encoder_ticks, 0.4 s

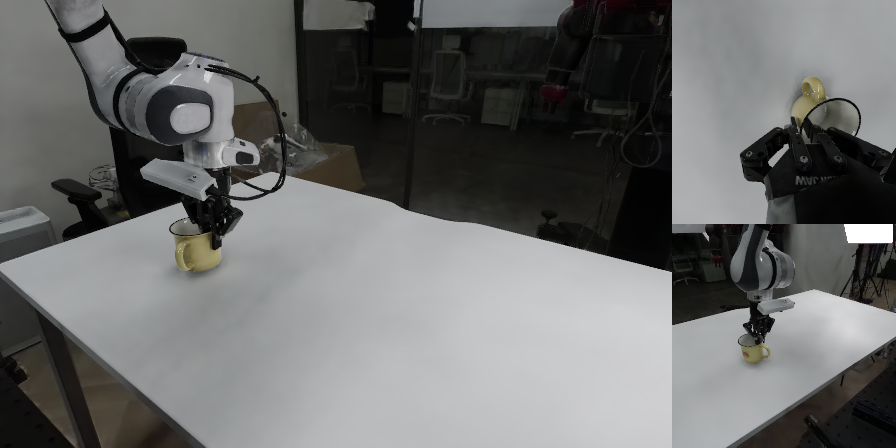R joints 15 30 1 -125 15 155 -6, 535 166 59, -1 13 -99, -14 98 13, 20. Camera 80 -457 432, 74 53 -42, 58 -82 0
2215,2389,2063,629,2223,3814,1979,20

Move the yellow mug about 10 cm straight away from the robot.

2222,2322,2049,609,2209,3765,1997,80
